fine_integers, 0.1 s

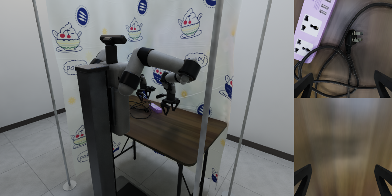R 294 -187 135, -2 0 -100, 100 -3 -2, 89. L 439 150 106, -1 -14 -99, -100 -5 2, 89. Camera -645 -751 628, 73 59 -34, 63 -78 0
29444,-18709,13459,-22355,-21795,246,8922,43940,15043,10637,22018,-20823,1395,8916

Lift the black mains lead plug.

29444,-18709,13459,-22355,-21795,247,8899,43325,14887,10154,22512,-21109,712,8916
